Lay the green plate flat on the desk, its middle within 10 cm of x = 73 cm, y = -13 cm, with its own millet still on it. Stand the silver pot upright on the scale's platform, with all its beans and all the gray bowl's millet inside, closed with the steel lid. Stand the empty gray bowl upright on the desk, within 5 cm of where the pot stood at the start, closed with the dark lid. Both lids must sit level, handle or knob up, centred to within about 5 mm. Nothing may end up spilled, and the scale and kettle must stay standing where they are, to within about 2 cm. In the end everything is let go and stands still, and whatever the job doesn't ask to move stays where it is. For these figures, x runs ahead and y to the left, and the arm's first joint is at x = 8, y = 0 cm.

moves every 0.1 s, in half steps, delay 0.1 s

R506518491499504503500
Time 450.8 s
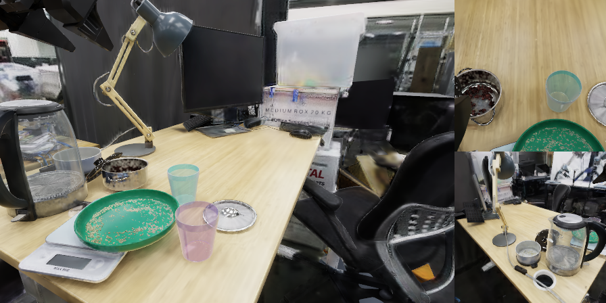C519 R448496354533563571591499458086

R513534483499506506500
R525562468497512514500
R529578456497516518500
R535594447500520522481
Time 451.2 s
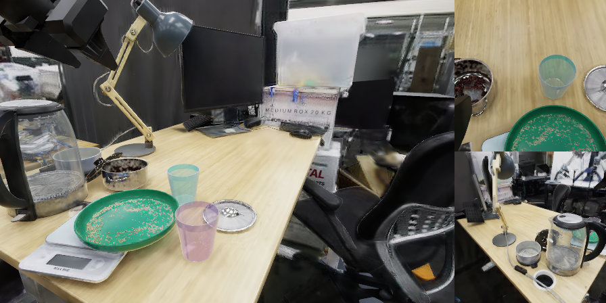C519 R452505349534566567588504452086

R537598443500522522481
R539600442501526523477
R539602442501526523493
R539600442502528522475
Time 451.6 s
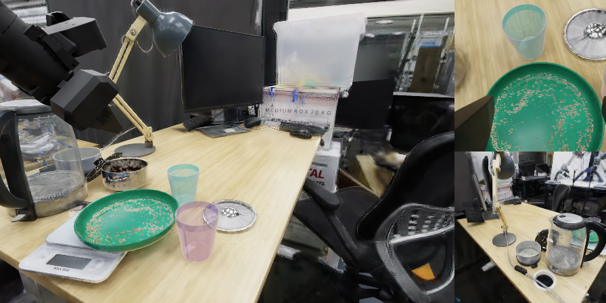C519 R459526337534572561577517438052

R541600441505528523491
R535598451505526523486
R534592460507524522500
R521570484504512514495
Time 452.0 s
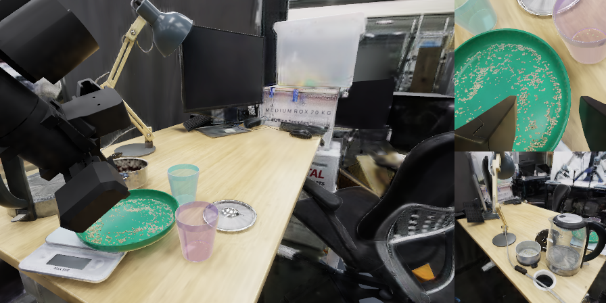C519 R467546326533575557560530426030

R515552502503504508500
R508524509
R502508503
hold
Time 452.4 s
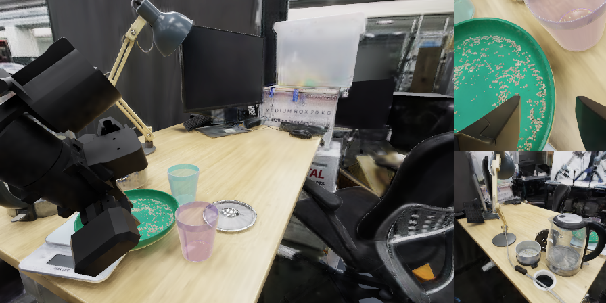C519 R470554326532576557555534424030

hold
R503518505
R506534513
R507550519
R510556520499500503500
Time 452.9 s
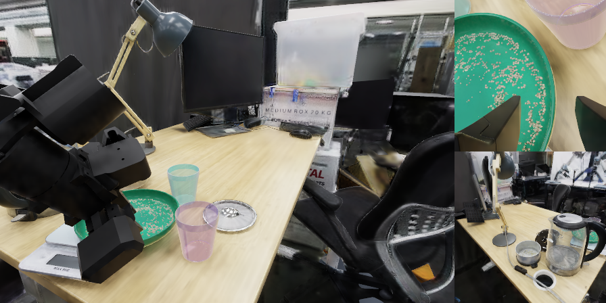C519 R470559327531576557555534424030

R509548518
R507540515
R505528511
R504522507
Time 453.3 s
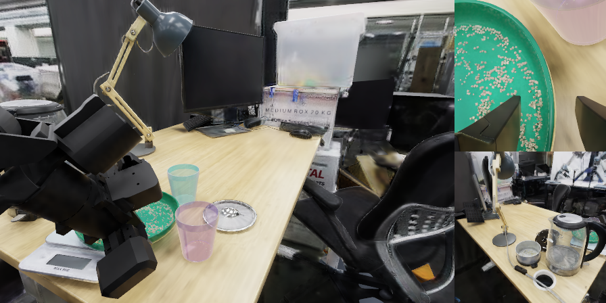C519 R472567330530577557555535424030

R502510503
hold
hold
hold
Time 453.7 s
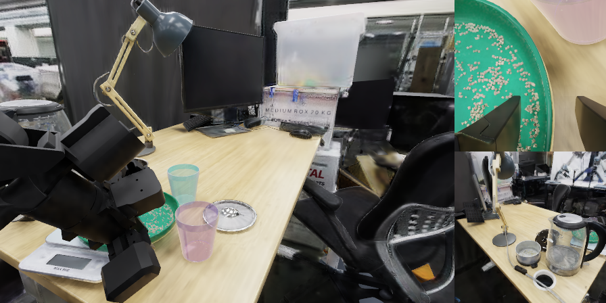C519 R472570331530576557555535424030

R500500500500500500469
R500500500500500500469
R500500500500500500485
hold
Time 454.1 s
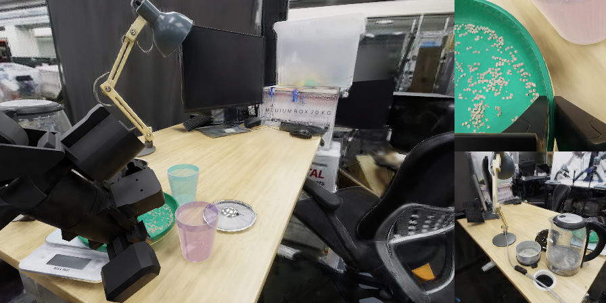C519 R472570331530576557555535424002

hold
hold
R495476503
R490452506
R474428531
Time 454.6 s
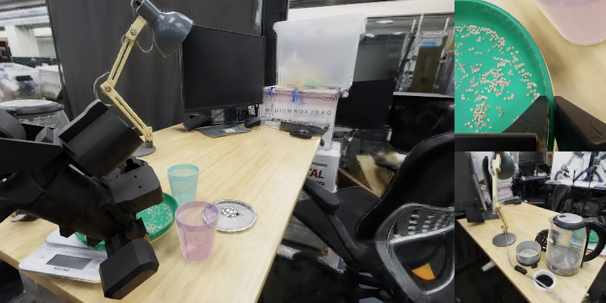C519 R471567331530577556555534424002

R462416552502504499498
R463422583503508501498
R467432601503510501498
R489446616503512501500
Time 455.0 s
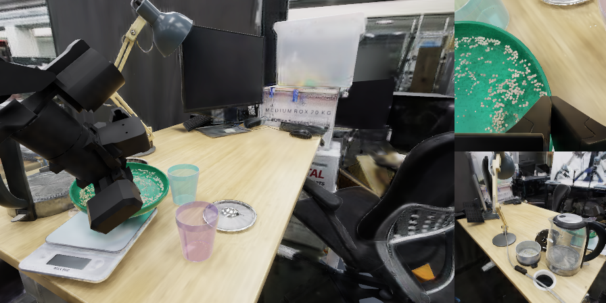C519 R465552344532576556552535422000

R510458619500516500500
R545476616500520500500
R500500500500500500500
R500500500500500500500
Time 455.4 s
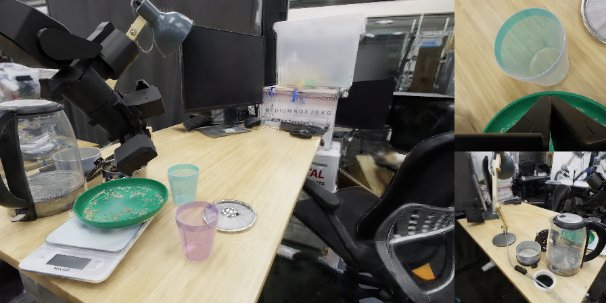C519 R468545364538576553545536418000

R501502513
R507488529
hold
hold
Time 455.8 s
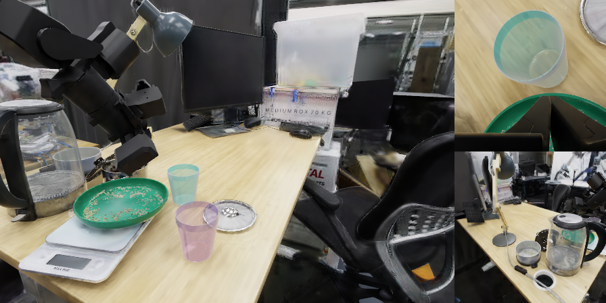C519 R468545365538576553544535418000

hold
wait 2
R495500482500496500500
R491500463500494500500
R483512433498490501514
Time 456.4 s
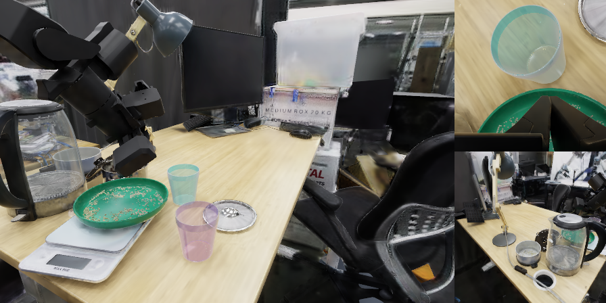C519 R467546362537576553546535418000

R475524412498488501514
R472532404500488500528
R473532406500490500513
R484532441500492500508
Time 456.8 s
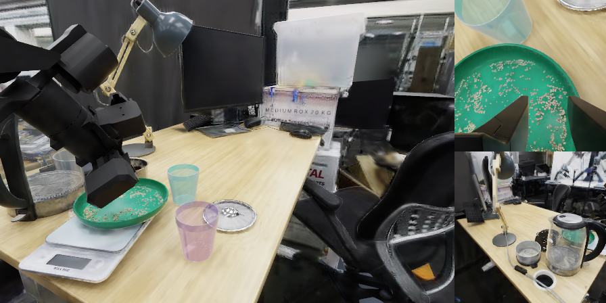C519 R463549348533577555551535421022

R496534474502494499500
R498518497
R499506498
hold
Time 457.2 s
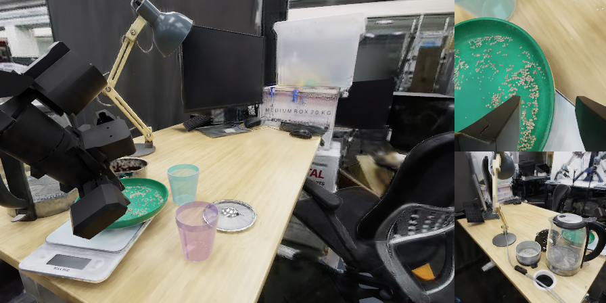C519 R461555340531576557554536424030

hold
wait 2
R504518507
R509534513
R511550517
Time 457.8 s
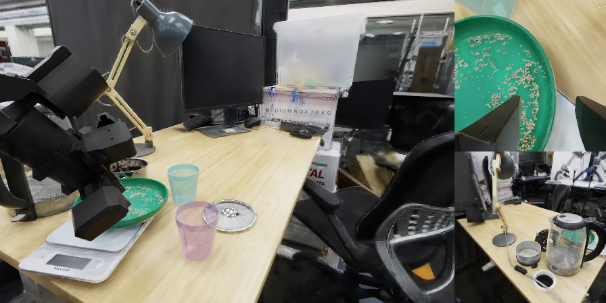C519 R461557341530576557555536424030

R511556521
R511552517
R509542513
R506528510
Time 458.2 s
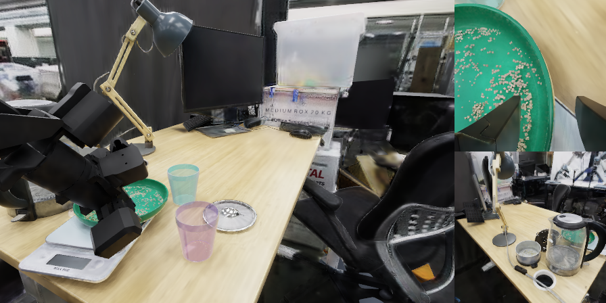C519 R463567344530576558555535424030

R505522508
R502512503
R501504502
hold
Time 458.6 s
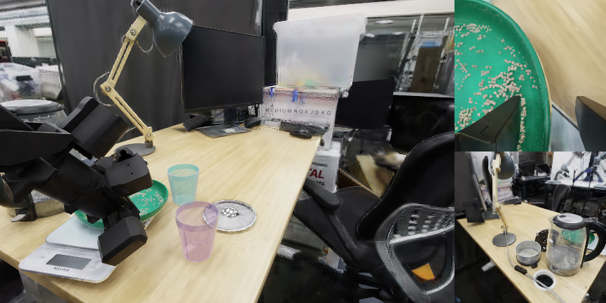C519 R464571346530576557555535424030

hold
R500500500500500500469
R500500500500500500469
R500502500500500500484
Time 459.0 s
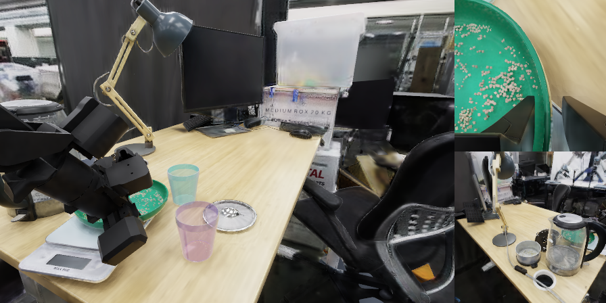C519 R464570346530576558555535424008

hold
hold
hold
R494476494
R489452490
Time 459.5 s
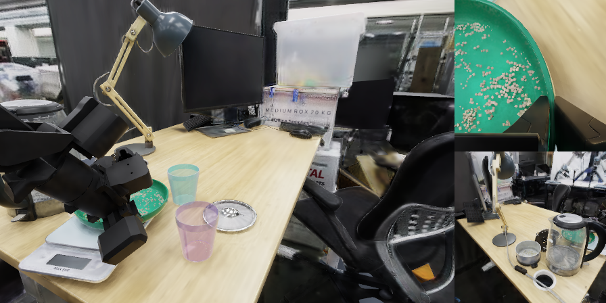C519 R463570346530576558555535424001

R475418490500504500499
R461396491500508500499
R489420535502524499499
R525454577503540501499
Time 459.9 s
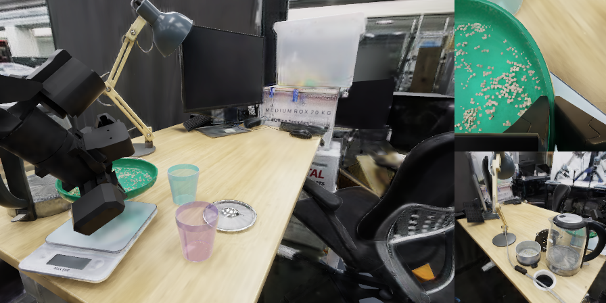C519 R458555344532577555551535421001

R573474589504538500499
R604480578502528499499
R619486571500518500499
R621486570502516499499
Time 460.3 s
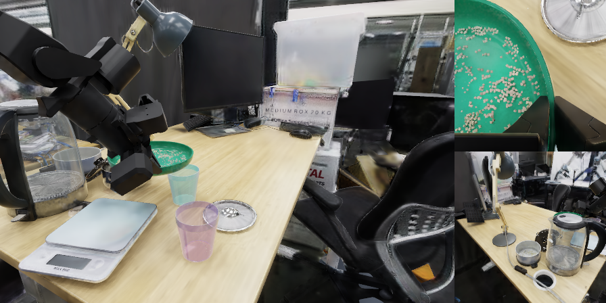C519 R474551360544577546532535412001

R619488569502510499499
R619488569
R619496571502494499499
R615502576501484497499
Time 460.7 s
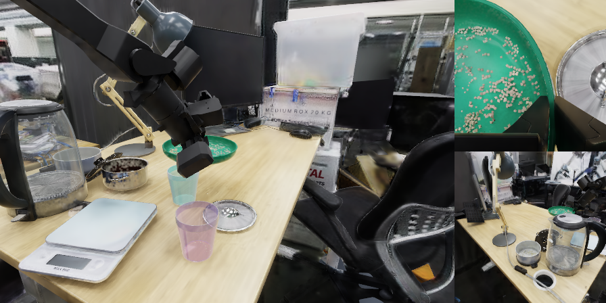C519 R498550374547577544526535410001

R600530576501464497499
R587552573501450497499
R555584553501458497499
R529604531501474497499
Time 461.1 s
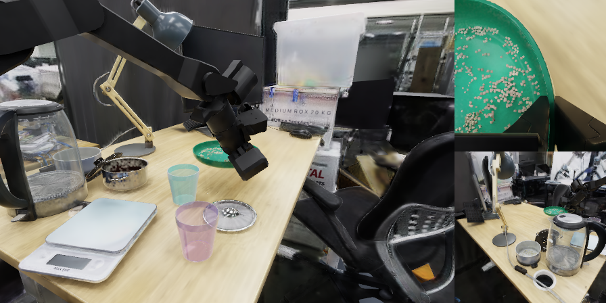C519 R517559388535577554548535420001

R510592515500488500499
R503568508
R502530503
R502506503
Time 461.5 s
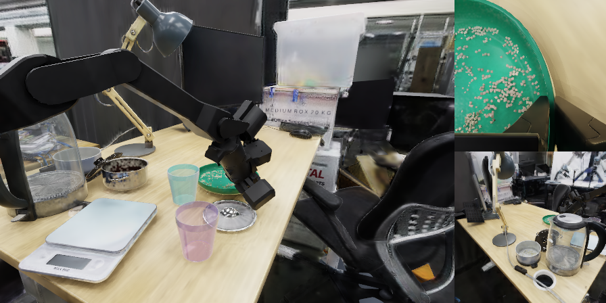C519 R519576390530577557554535424001

hold
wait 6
R500498500500500500523
R502498499500500500523
R500498500500500500518
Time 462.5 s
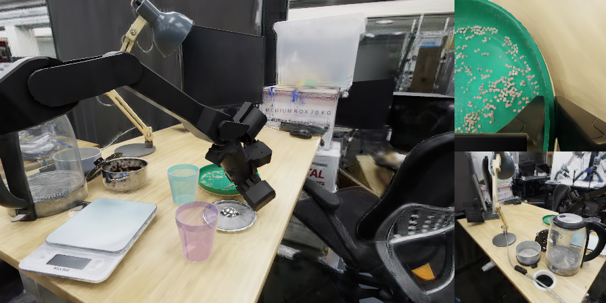C519 R519577391530576557555535424016

hold
R494476490
R488452481497502499500
R464426473494504502500
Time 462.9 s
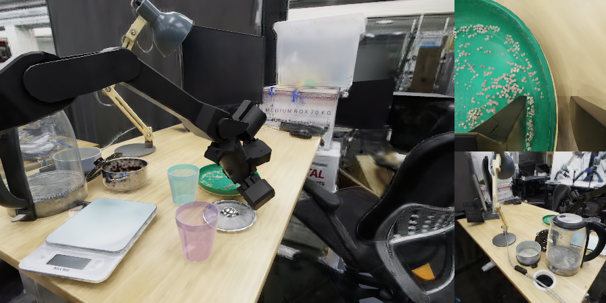C519 R518574390530577557554535424024

R444410467491506501500
R407424474487502501500
R383442487484498501500
R370462497482494502500
